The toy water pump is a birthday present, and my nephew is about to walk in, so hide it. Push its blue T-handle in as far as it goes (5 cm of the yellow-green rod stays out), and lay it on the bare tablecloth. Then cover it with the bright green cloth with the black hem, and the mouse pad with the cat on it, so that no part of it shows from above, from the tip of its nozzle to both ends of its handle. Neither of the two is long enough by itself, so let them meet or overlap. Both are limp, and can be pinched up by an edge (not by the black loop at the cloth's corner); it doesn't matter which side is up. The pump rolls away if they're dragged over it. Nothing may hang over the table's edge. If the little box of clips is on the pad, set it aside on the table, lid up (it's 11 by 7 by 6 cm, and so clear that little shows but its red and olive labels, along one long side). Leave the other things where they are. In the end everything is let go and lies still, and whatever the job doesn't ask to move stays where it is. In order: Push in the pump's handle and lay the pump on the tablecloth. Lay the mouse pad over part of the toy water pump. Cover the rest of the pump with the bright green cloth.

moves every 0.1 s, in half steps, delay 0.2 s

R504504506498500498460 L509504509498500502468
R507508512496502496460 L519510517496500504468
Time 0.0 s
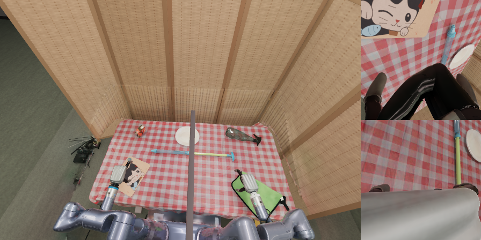C552 R592769340445576535500458591101e621696268 L421764353557572539507448585102e387698283

R516514527493504490460 L543518537491500509489
R521520537491504487460 L560528554487498513500
R528526548487506483460 L577530565485500511500
R532532556484508479481 L583536568483500513500
R533534562482508479500 L585536570483500515500
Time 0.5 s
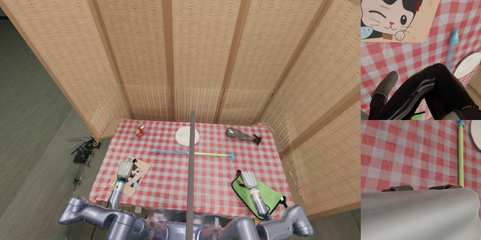C552 R596773346452582532500464593012e621695272 L429769362548581535510455589070e390699290

R533536562482508479500 L589534568483500513500
R537534564482508477500 L587534568483498513500
R535534564482506477500 L587534570483498513500
R529536562482506479500 L585536570483500513500
R531538562482508479500 L585534572483500515500
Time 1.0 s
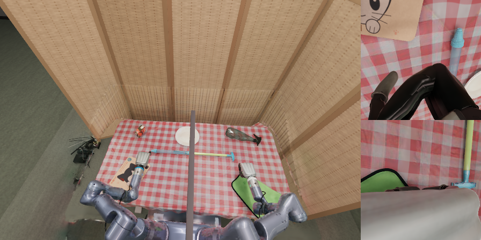C552 R607784363474595519502481598000e617693285 L450780381531593521514474595070e405704310

R526534558483508481500 L583534572483500515500
R526532556485506483500 L585534570485498515500
R522528549487504485500 L577532565485498515500
R521526541489504485500 L574530559487500513500
R514522531491504489500 L560522550491500511500
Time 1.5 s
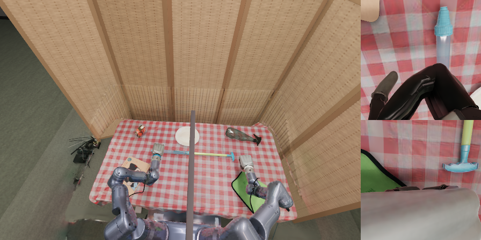C552 R614791376490599507506493600000e610694297 L467789398517598507516490598070e427706325

R510518525491504491500 L549520539491500509500
R507512516493502492500 L534514526494498504500
R505508512 L523508518496498502500
R502506504 L511504507
R498504500 L506500504
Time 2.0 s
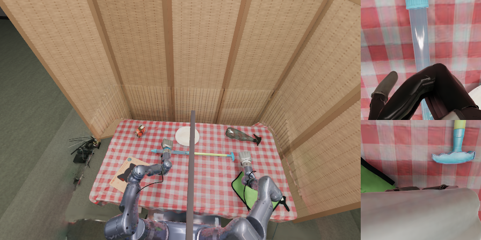C552 R618795383499600501509499600000e604697303 L478794408508600499516499599070e448708328

R498502500
R498502500
hold
R498502498
hold
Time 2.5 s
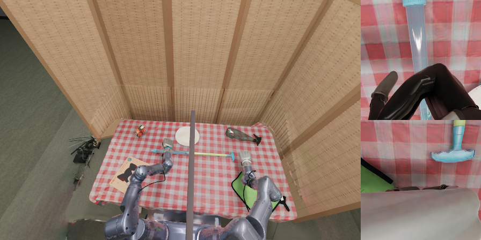C552 R618796383500600500509500600000e603698303 L479795409508600499515500599070e451709327

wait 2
L500512500500500500489
L500524500500500500489
L502538498
L502546498
L500538498
L500524498
L500510502
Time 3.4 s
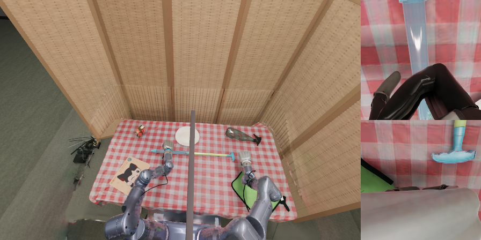C552 R618796383500600500509500600000e603698303 L480803408508600498515500599060e455715324

hold
hold
hold
hold
L500500500500500500460
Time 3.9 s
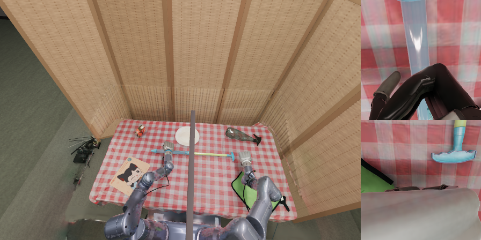C552 R618796383500600500509500600000e603698303 L480805408508600498515500599060e458717322

L500500500500500500460
L500500500500500500471
L500500500500500500480
L500500500500500500480
L500500500500500500480
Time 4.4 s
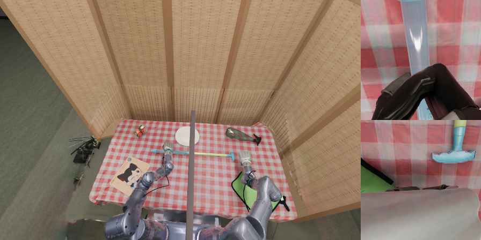C552 R618796383500600500509500600000e603698303 L480805408508600498515500599025e458717322

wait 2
R500506500 L500496494
R500510500 L499494488
R500524500 L494490476
R498534500 L492488467502502500490
R498538498 L491494463
R498536500 L491500463
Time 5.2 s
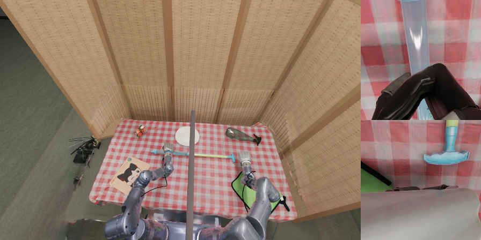C552 R618799383500600501509499600000e602701303 L480804405508600499516500599024e453715324

R500530500 L494506468
R500524498 L494508474
R500516498 L495506482
R500512500 L497504488500502500490
R500506500 L498502494
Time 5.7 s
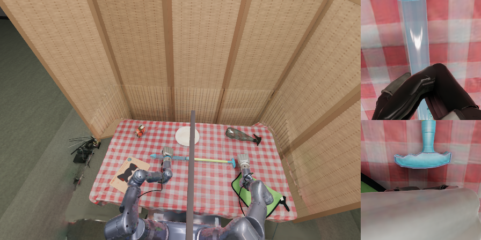C552 R618806383500600501509499600000e598709302 L479805396508600499517500599024e447715324

Le502492504
L496498502e504492506
L496498502
hold
hold
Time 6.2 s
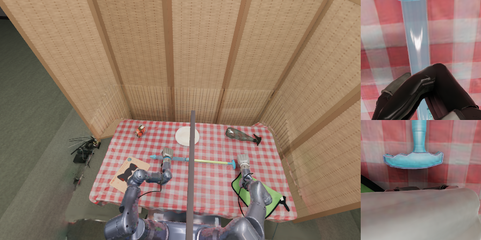C552 R618807383500600501509499600000e598710302 L479805395509600499518500598024e447714325

hold
R486500501
R472500502
R442498508
R423496512
R403496511
R392500510
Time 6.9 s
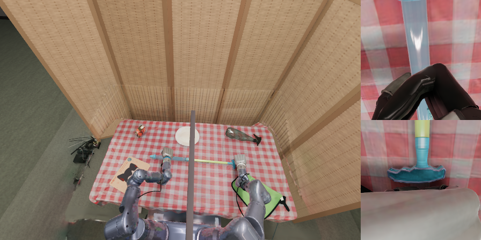C552 R609807384501600500509500600000e595710304 L478805395508600499517500598024e447714325

R388502510
R390500510
R392500510
R392500510
R392500510
